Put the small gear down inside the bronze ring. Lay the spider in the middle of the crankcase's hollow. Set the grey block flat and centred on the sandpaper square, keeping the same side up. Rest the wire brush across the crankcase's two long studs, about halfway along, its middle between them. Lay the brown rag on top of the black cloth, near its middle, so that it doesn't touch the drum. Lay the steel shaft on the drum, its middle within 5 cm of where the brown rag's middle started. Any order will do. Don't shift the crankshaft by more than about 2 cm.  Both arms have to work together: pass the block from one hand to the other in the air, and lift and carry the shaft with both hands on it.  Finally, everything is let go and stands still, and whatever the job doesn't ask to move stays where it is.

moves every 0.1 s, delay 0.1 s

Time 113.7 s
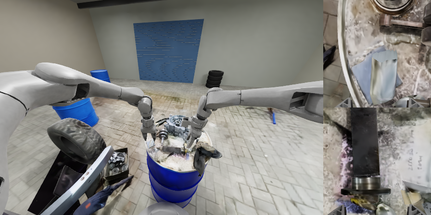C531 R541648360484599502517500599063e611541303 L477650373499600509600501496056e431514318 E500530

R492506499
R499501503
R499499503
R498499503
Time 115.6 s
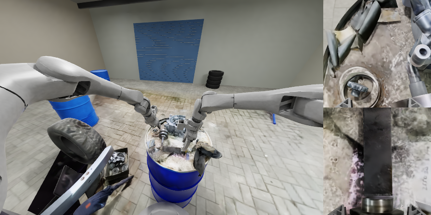C531 R540650360483599502515501599063e609544305 L490644404520588542593497463056e434511318 E500530

L541477513513529497500e508493500
L539480500511531498500e508493500
L537484485508532500500e507493499
L531490472505533502500e507493499
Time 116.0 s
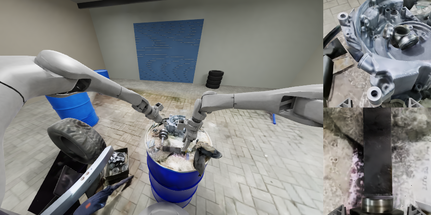C531 R540650360483599502515501599063e609544305 L506636407542580543568503427056e437509318 E500530

L521498461502533504500e507494499
L510503455500532505500e507494499
L499506453499530507500e506494499
L490507454498528508500e506494499
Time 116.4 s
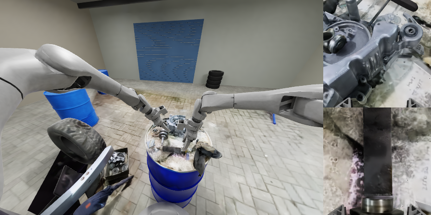C531 R540650360483599502515501599063e609544305 L512637390552583521527507404056e440506317 E500530

L483508455496525509500e505495499
L479508461496521509500e504496499
L478507470497516507500e503497499
L482505478498512505500e503497500
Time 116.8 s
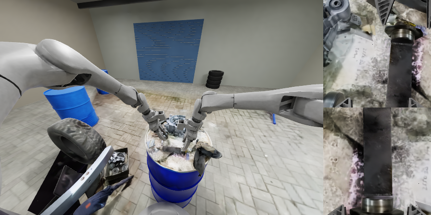C531 R540650360483599502515501599063e609544305 L503641371544590498491502400056e441505317 E500530

L490502487499508503500e502498500
L497500495499504501500e501500500
hold
hold
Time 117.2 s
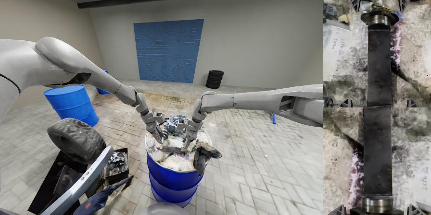C531 R540650360483599502515501599063e609544305 L501641368541591494484500401056e442504317 E500530

hold
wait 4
R499504500 L503506499
R498509500 L506511499
R498512501 L507514499
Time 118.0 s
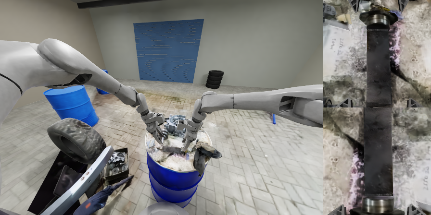C531 R539651360483599502516501599063e608545305 L502643367541591493483500401056e443506317 E500530

R498512501 L507514500
R498512501 L507514500501499500500
R498512501 L507514500
R498512501 L506514498
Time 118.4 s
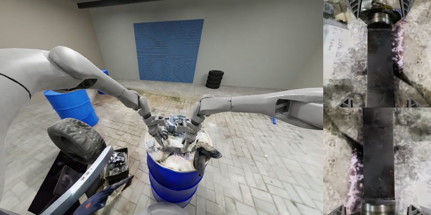C531 R539655360483599502516501599063e608547305 L504648367541591494484501401056e445509319 E500530

R499510501 L505513499
R499509501 L505513500500499501505
R499509501 L506513500500499500505
R499509501 L507514500
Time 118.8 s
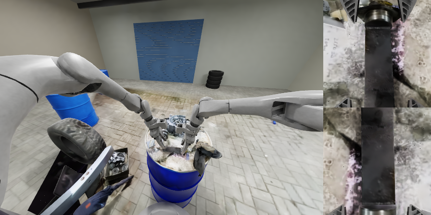C531 R538658360483599502516501599063e607549305 L506653366541591494484501401059e446512320 E500530

R499509501 L507514500
R499510500 L508514499
R500510500 L508514499
R500509500501499500500 L508514499
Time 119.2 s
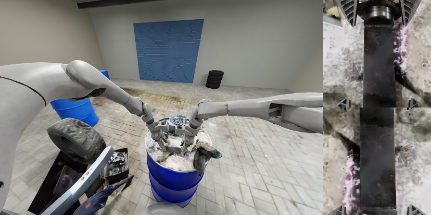C531 R537661360483598502516501599063e606550306 L508658366541591494484501401060e448517321 E500530

R500508500 L507511500
R501508499 L507511500
R501507499 L508513500
R501505499 L507511499
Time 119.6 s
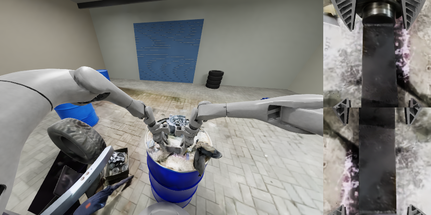C531 R537664361482598503515500599063e606552305 L511664366541591494484501401060e451521321 E500530

R501505500 L505508500
R501506500 L504506501
R501505499500500499493 L503503501500499500493
R501504499500500499493 L502501501500499500493
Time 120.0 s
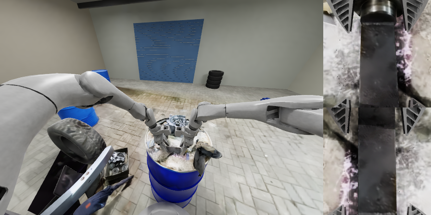C531 R536665361482598503515500599061e605552305 L512666365541591494484501401059e452523321 E500530

R502503499500500499486 L501500502500499500486
R503503499500500499486 L500500502500499500486
R503503499500500499486 L500500501500499500486
R503503499500500499486 L500500501500499500486
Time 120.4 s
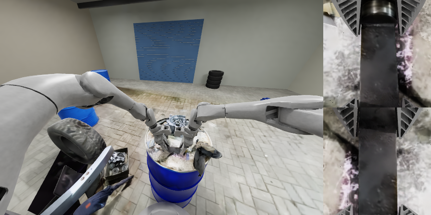C531 R536665361482598503514500599045e605552306 L513666366541591494484501401043e452524321 E500530

R503502500500500499493 L500500501500499500493
R503502499499500499493 L500500501500500500493
R504499498499500499493 L500497499500500500493
R504496496 L501493497
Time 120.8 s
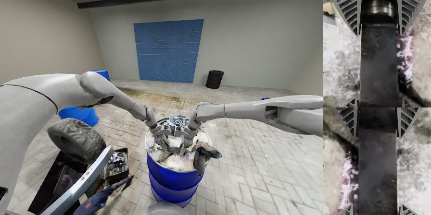C531 R536665361483598502514500599045e605552306 L513666366541591494485501401043e452523321 E500530

R505495493 L502493494
R505496492 L502494493
R505497492 L502495493
R504492495 L501491496
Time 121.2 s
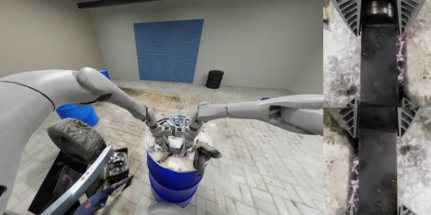C531 R537664358483599502514501599045e606551305 L514665362541591494485500401043e451520321 E500530

R503487498 L500486499
R503484500 L500483501
R503483500 L500483501
R503483500 L500483501
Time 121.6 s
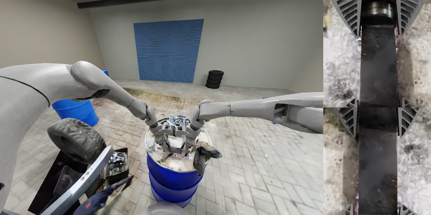C531 R538659356483599502514501599045e608549304 L514660361541591494485500401043e451516320 E500530

R502488500 L499489501
R502494500 L499494502
R501498500 L499498501
R501498500 L498499501
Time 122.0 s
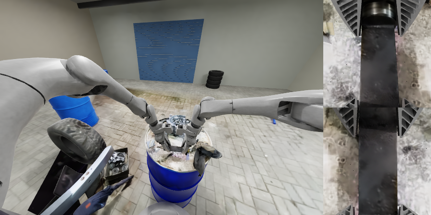C531 R538656356483599502514500599045e609547304 L514657361541591494485500401043e450513320 E500530

R501498500 L498499501
R501498500 L499499501
R502499500
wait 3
R500499498500496501490 L498499495500495501490
R500499497500491501490 L497498489500490501490
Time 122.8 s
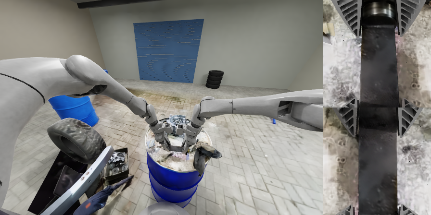C531 R538656356483599502513501599045e609547304 L515656360541591494486500401043e449512320 E500530

R499499497501488502490 L496498487500489502490
R499498499501493501490 L497498493501493501490
R500499499501493501490 L498498492501493501490
R500500497500490501490 L499499489500490502490
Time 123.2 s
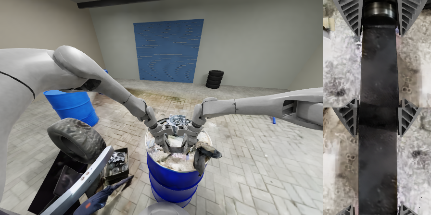C531 R538655354481598500500500600045e611545303 L514655356541591501500501400043e447507318 E500530

R500500496500488502490 L499499486500489502490
R500499499500492501490 L499499492500493501490
R501500497500493501490 L500499491500494501490
R502500497501490501490 L501499489500491502490
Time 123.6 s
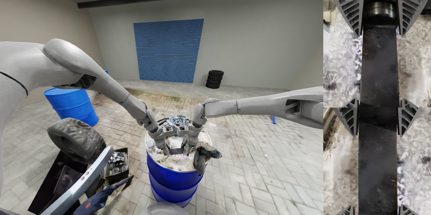C531 R538655353480598497489501599045e612544302 L514655352539592505511500401042e445504317 E500530

R502500495500488502490 L502499485500489502490
R501500498500492501490 L500500491500493501490
R502501497500493501490 L502500491500494501490
R504501497500491501490 L504500489500492502490
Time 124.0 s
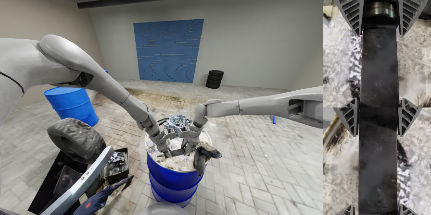C531 R539655352479598495477500597045e613543301 L515654347537593509524500403042e444503316 E500530

R504501495500489502490 L505500486500491502490
R504501497500491501490 L505500489500493501490
R505501496499492501490 L506501489500493501490
R506501495500491501490 L507501488500492501490
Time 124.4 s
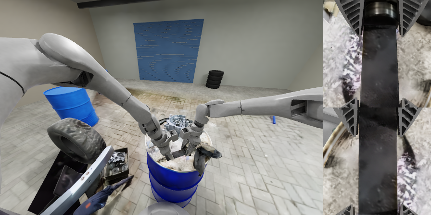C531 R540655351478597492463500593045e614543300 L518654343533593514537501407042e445502316 E500530

R506502494499490501490 L508501486499492501490
R506502495499491501490 L508501487499492501490
R506502495500491501490 L508502488500492502490
R507503494500490501490 L510503486500492501490
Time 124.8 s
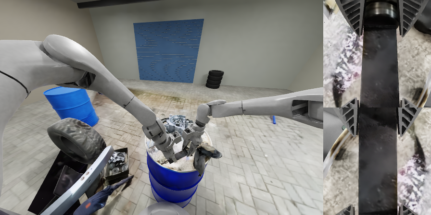C531 R542655349478597489454500589045e615543299 L520653339530594517547501412042e447502317 E500530

R507503494499490501490 L510503486499491501490
R506503494499491501490 L509503487499492501490
R505508495499493500490 L508508489499495501490
R505513495499495500490 L507513490499496501490
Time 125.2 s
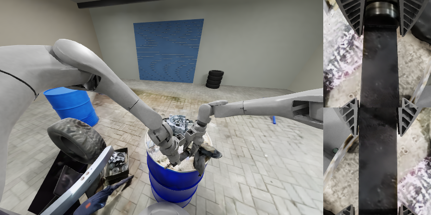C531 R545655348478597486444499583045e615543299 L524654335527594520557501418042e450504317 E500530

R506515495500495500490 L507515490499497501490
R506515495500495501490e499500501 L507514490499497501490
R504513496500496501490e498499502 L505513493
R503510499 L503511496500499500490
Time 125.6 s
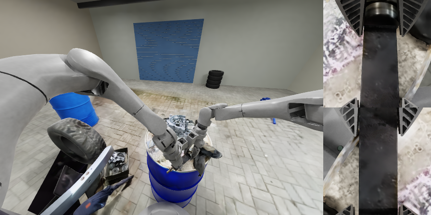C531 R547660346479596484439500579044e615544299 L527658333525595520561501421042e454509319 E500530

R500508500 L501509498
R499507499 L500509497
R499507499 L500508498
R499507499 L499508498
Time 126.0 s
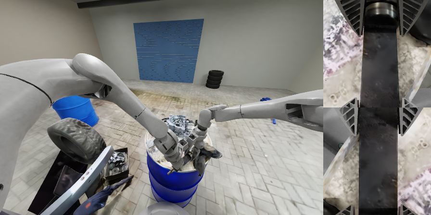C531 R547663346479597484438500579044e614545299 L528661332525594521562501421042e455511319 E500530

R499505499500499500514 L499506498500500500514
R499503499500499500513 L499504497500500500513
R499502499500499501509 L500502498500500500509
R499502498 L500502498
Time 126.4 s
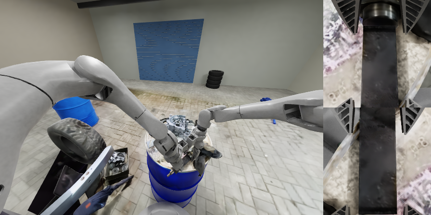C531 R547664347479597484438500579055e614545300 L527662332525595521562501421052e455512319 E500530

R499502497 L500502499
R499502498 L500502499
R500498499 L501495499
R501494499 L500488500
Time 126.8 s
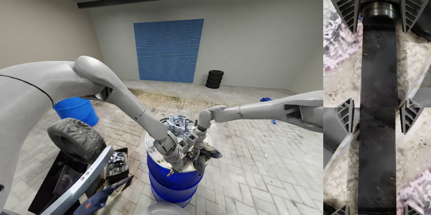C531 R547664346479596484438499578055e614545300 L527662332525595521562501421053e455512319 E500530

R502491500 L501484501
R502490501 L500483501
R502489501 L500484500
R501490501 L500486501
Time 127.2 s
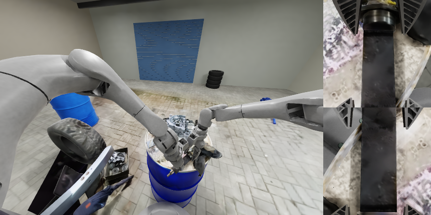C531 R548661346479596484438499578055e615544299 L527657332525594521562501421053e454508318 E500530

R501490501 L500486501
R500490501 L501485501
R500489502e500489502 L501483501
R501488502e500488502 L500483501
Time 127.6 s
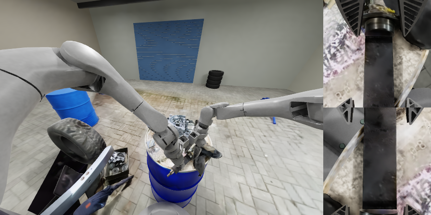C531 R549658346479596483438500578055e615542299 L527651332525595521562501421053e453503317 E500530

R500487505 L500483500
R499490503 L501486500
R501491500 L501486500500500500505
R501490500 L500485500500500500505
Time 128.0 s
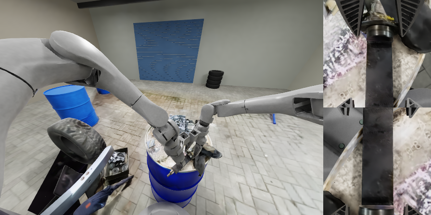C531 R549655347479596484438499578055e616539299 L527646332525595521562501421054e451499315 E500530

R501489501 L500484500
R501489501 L501484500
R501489501 L501483500
R500490501e499489502 L501486500
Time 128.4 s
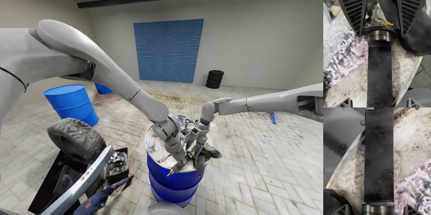C531 R550651347479596484438499578055e616538298 L527640332525595521562502421056e450495313 E500530

R499493501e499490502 L501492500
R498494504 L501497499
R498497503 L501498498
R499498501 L501498498
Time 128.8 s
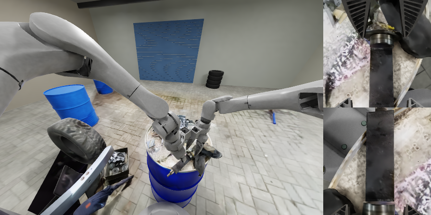C531 R550650347479596484438500578055e616536299 L527638332525594522562502421056e449493313 E500530

R499498501 L501499499
R499498501
hold
hold
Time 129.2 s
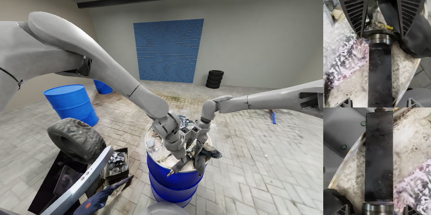C531 R549650348479596484438499578055e616536299 L527638332525594521562501421056e447495313 E500530

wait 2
L496501517500493499500e493506503
L477507557499477498500e475521509
L440520596498458498500e456539513
L398538602496448500500e445550511
L377549575494450503500e448550504
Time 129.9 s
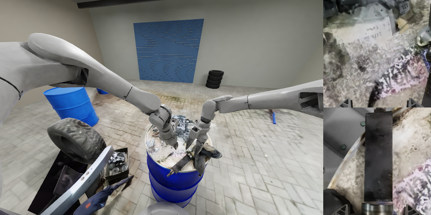C531 R549650348479596484438499578055e616535299 L511642358517594528587499451056e439502315 E500530

L400542538494465504500e464536500
L452522512497485503500e484518499
L486507502499496501500
L497502500
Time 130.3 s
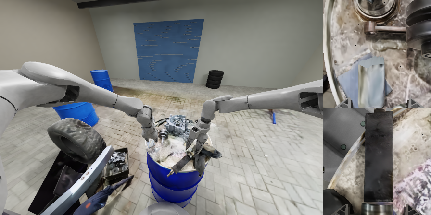C531 R549650348479596484438499578055e616535299 L481654372503596526599500489056e426514316 E500530

L498501500
hold
L498501500
hold
L498506504500499501500
L498511507500498501500
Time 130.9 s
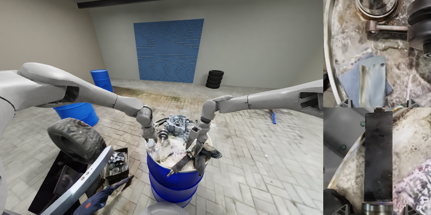C531 R549650348479596484438499578055e616535299 L480655373502596526600501490056e426515316 E500530

L499513507500498500500
L500513508500498499500
L501512508500498499500e513504504
L500512508500498500500e515503505
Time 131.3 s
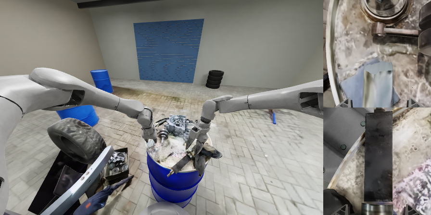C531 R549650348479596484438499578055e616535299 L480660376501597526600500494056e428518318 E500530

L500510509501498500500
L500508507
L499508503
L500507503
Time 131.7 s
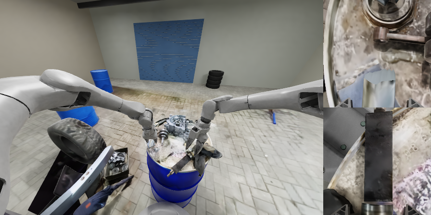C531 R549650348479596484438499578055e616535299 L480663379501596527600500496056e431520319 E500530

L499507502
L499504501500500501493
L499502500500500501493
L500501499500500500486
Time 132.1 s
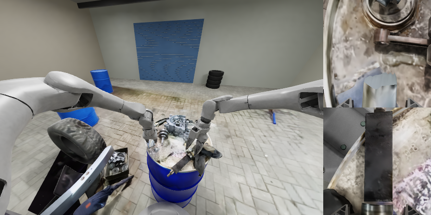C531 R549650348479596484438499578055e616535299 L480664379501596527600501496049e432521319 E500530

L500501500500500500486
L500501500500500500486
L500501500500500500486
L500501500500500500486
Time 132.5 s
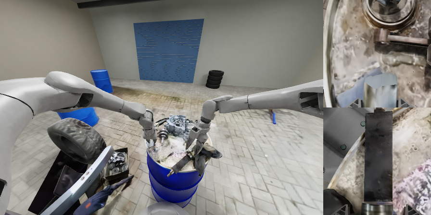C531 R549650348479596484438499578055e616535299 L480665380501596527600501496034e433521319 E500530

L500501500500500500486
L500500500500500500493
L500500500500500500493
L499498499500500500493
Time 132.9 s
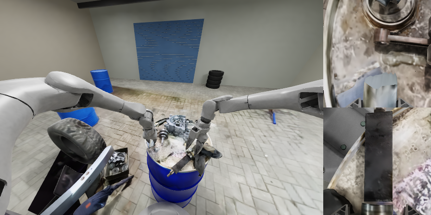C531 R549650348479596484438499578055e616535299 L480665380501596527600501496034e433521319 E500530

L498495500
L495495500500498500490
L493496500500496500490
L492498501500496500490
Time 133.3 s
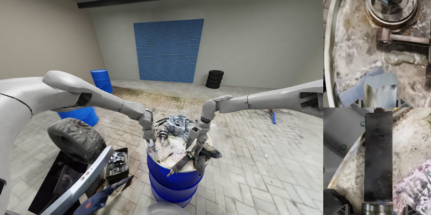C531 R549650348479596484438499578055e616535299 L479664379500596527600500498034e432520319 E500530

L494499502
L496501501
L498502501
L498501501500499500514
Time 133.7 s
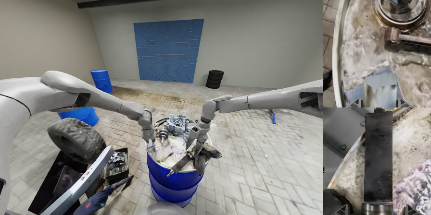C531 R549650348479596484438499578055e616535299 L477664379500596527600500500034e431521319 E500530

L499500501500499500511
L499500501500499500508
hold
hold
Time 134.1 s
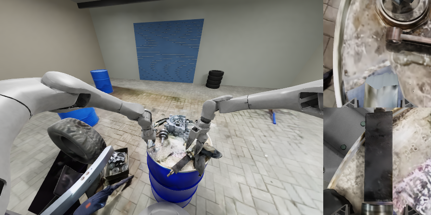C531 R549650348479596484438499578055e616535299 L477665379499596527600500501043e430520319 E500530

hold
L500494499
L500488497
L501484497
L501483497
L502483497e498485497
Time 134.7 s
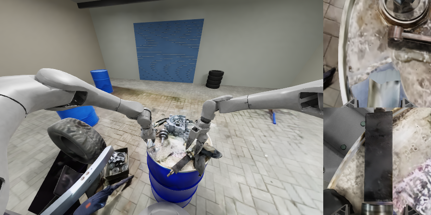C531 R549650348479596484438499578055e616535299 L476661377499597526600501501043e429518318 E500530

L502483497e499485497
L501487499
L500490495501501500512
L499491491500500501512
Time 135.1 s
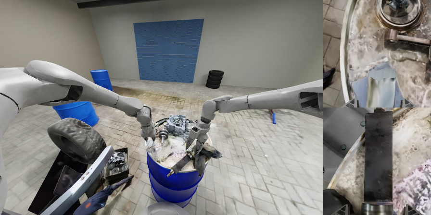C531 R549650348479596484438499578055e616535299 L477655375500596527600500501048e428513316 E500530

L499489490500500500507
L500488490
L499488490
L499489490e499487496
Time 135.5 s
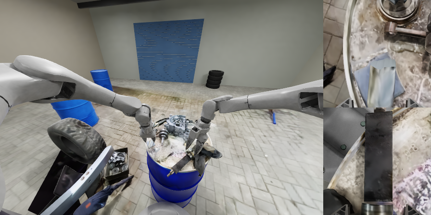C531 R549650348479596484438499578055e616535299 L477652372500596527600500501054e425510315 E500530

L499491491e501488497
L503493497
L502497500
hold
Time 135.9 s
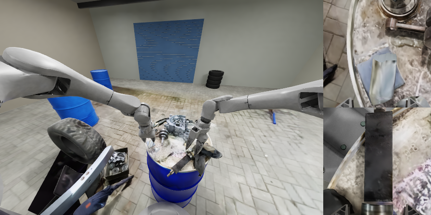C531 R549650348479596484438499578055e616535299 L476649369499596527600500501054e425507314 E500530

hold
hold
hold
hold
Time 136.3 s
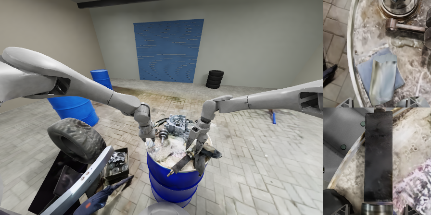C531 R549650348479596484438499578055e616535299 L476649369499596527600500501054e425507314 E500530

hold
hold
hold
hold
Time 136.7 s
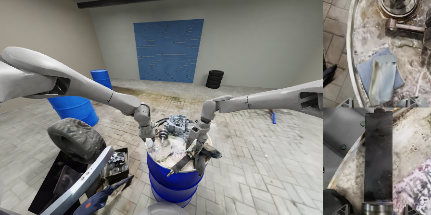C531 R549650348479596484438499578055e616535299 L476649369500596527600500501054e425507314 E500530

hold
hold
hold
hold
